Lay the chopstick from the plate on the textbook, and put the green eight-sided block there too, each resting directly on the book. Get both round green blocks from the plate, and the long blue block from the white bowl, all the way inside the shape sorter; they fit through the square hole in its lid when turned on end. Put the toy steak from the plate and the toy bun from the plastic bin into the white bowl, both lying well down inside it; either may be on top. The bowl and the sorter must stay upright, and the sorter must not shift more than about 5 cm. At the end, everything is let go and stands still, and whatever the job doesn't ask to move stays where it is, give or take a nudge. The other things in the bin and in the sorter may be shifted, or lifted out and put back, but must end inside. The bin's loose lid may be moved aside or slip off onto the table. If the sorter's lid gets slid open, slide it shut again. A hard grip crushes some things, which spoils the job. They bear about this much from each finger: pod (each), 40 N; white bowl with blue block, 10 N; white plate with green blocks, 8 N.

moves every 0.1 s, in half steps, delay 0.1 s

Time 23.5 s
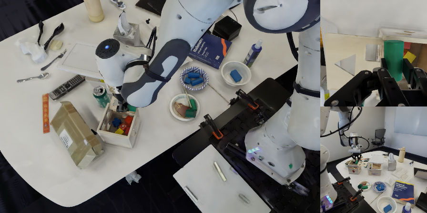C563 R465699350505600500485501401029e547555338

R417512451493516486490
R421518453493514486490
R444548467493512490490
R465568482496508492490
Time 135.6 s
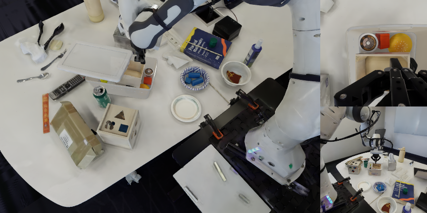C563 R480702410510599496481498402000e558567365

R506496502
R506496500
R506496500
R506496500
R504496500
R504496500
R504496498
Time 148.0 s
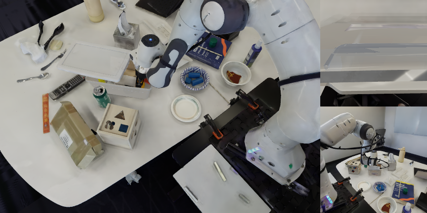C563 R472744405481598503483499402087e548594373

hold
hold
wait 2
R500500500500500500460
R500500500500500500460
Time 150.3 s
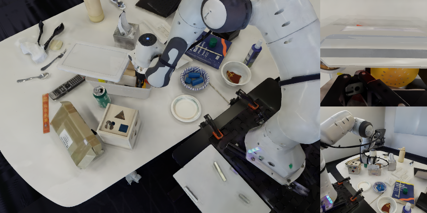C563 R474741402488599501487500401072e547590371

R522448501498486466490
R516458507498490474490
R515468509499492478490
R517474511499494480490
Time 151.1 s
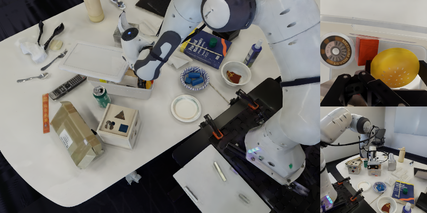C563 R482735400515599498496499400072e545585367

R497478516
R495478516
R495478516
R495478516
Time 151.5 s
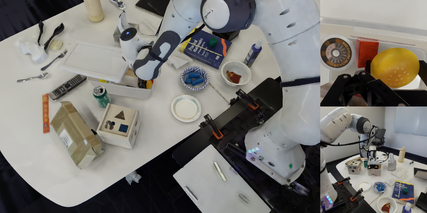C563 R483735400517599498496499400072e545585366

R495480514
R497484510
R498492504
hold
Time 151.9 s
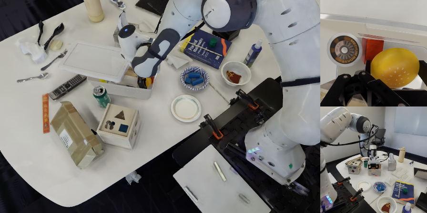C563 R482733402518598499497500400072e545584366

hold
R498502498
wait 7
R506498498
R512492495
R514472495
R516452495
R518406495
R522366493
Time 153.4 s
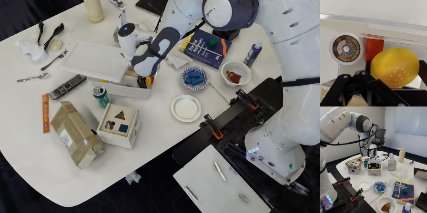C563 R482730403517598500497500400072e546582365

R528340492
R533330490
R562370492500504502490
R592414492500508504490
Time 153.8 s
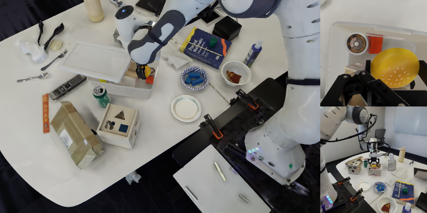C563 R482710404516599500496500400072e552569362

R610454493500512504490
R618484495500512508490
R614498497503514512490
R612504499503514512490
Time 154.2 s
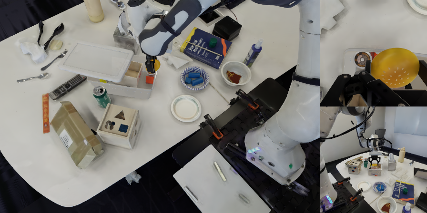C563 R495702405515599499491500400072e560559359

R612504499505514512490
R610502501505514512490
R606500501505514512490
R606500501505514512490
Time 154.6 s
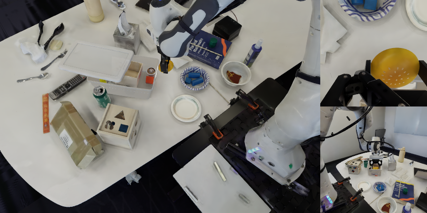C563 R510705406511599499483500401072e567555359

R606500503507514512490
R606500501507512512490
R606500501507512512490
R604500502507512512490
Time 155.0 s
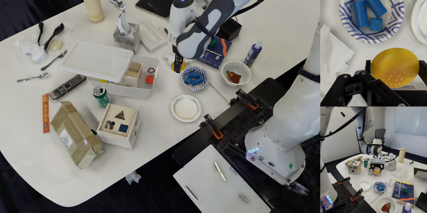C563 R524707408507600500476501403072e573552359

R602498502505514512490
R602500502505514512490
R602500502507514514490
R600500502507512514490
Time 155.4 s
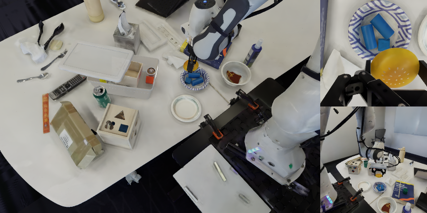C563 R539708410502600501469501405072e579551359

R600500500507512512490
R600500500507514512490
R596498500507514512490
R596500500507514512490
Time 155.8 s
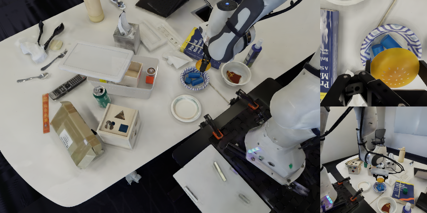C563 R554710412498600503462501408072e587550361

R596500502505514512490
R594500502505514512490
R590502502505514514490
R586504501507512514490
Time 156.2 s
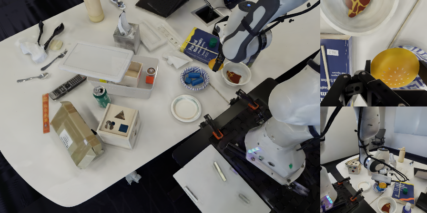C563 R570711414494600504455501411072e596550362

R582508501507512514490
R580512501507512514490
R578514503507512514490
R576514505507512516490
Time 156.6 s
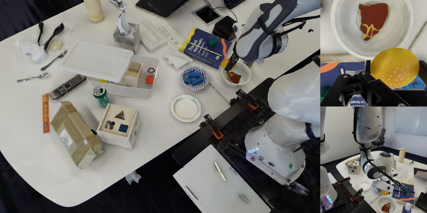C563 R585712415491599506448501415072e607551363

R564534506507510514490
R553556507507508514490
R537568510507506512490
R515580511505502510490
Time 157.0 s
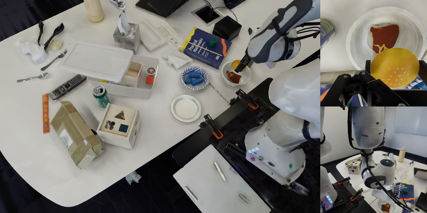C563 R598716415487599508442499418072e618555364

R501580512504500508490
R493574510504498506490
R489554511506496504490
R489546511506496502490
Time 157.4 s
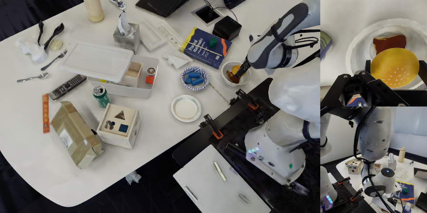C563 R600726415485599508441498419072e622564371

R491538511506496502490
R493532508506498502490
R493530508506498502490
R494528506
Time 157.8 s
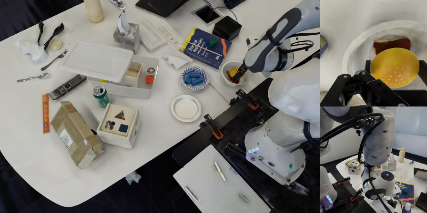C563 R600732416485599509442498419072e621569375

R494526506
R494524506
R492524504
R492518504
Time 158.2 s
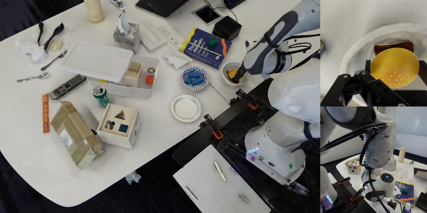C563 R600735416485599509442498419072e620572377

R492514504
R492508504
R494504504504500502514
R494502504504500502511
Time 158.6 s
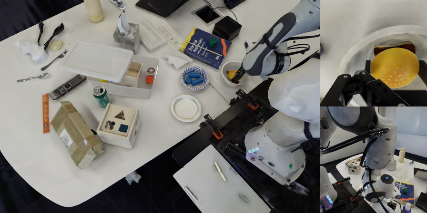C563 R600737416485599509442498419072e620573378

R494502504504500502511
R494502502504500502505
R494504500
R496502498
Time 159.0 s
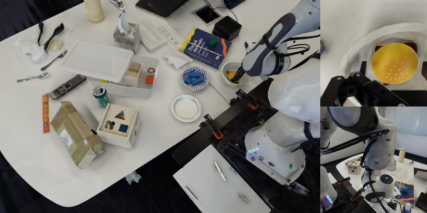C563 R599737417485598510442500418083e620574379

hold
hold
hold
hold
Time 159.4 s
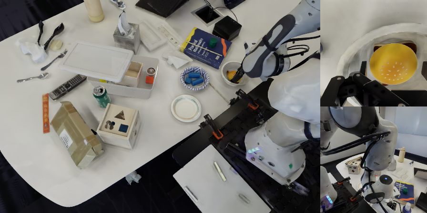C563 R599737416484598511442500418083e620574379

hold
hold
hold
hold
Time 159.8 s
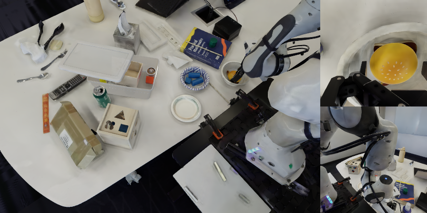C563 R599737416484598511442500419083e620574379

hold
R500456500
R502412500
R502370498
R503342488
R509330477494498498505
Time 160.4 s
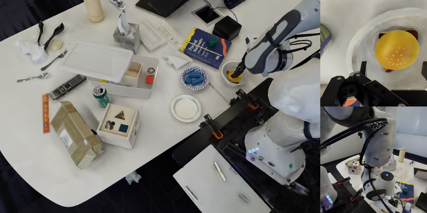C563 R598728420483598513442501419083e621568373

R512328469494498496505
R514376463494498496500
R516426459494498494500
R510470459494498494500
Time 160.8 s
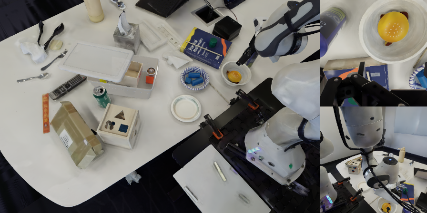C563 R598707421483598514441501419088e626552357

R500492466494496498500
R496498474494496498500
R499496480496496498500
R501496486
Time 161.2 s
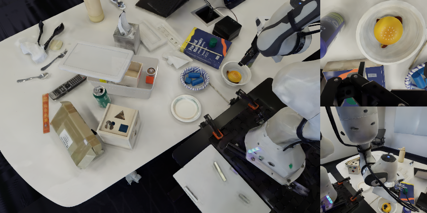C563 R599705418483598512441500419088e625549353

R503494492
R506494496
R504496498
hold
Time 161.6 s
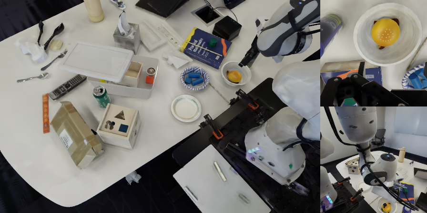C563 R599704417484598511442500418088e625549352

hold
hold
hold
hold
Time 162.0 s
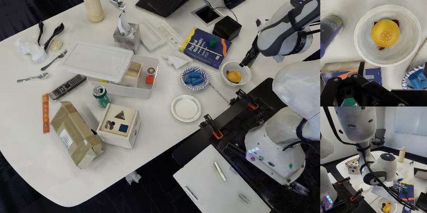C563 R599704416484598511442500418088e624548351

hold
hold
hold
hold
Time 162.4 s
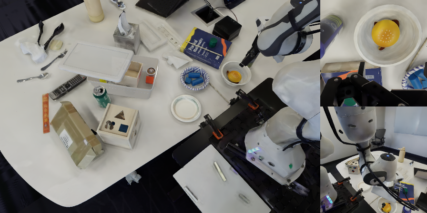C563 R599704416484598511442500418088e624548351

hold
hold
hold
hold
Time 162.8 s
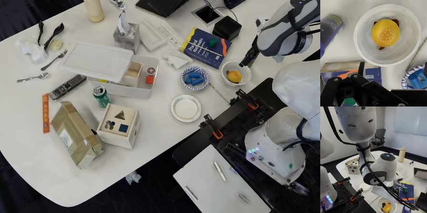C563 R599704416484598511442500418088e624548351

hold
hold
hold
hold
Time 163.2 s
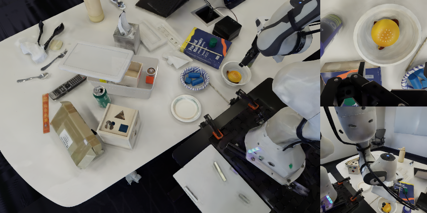C563 R599704416484598511443500418088e624548352

done
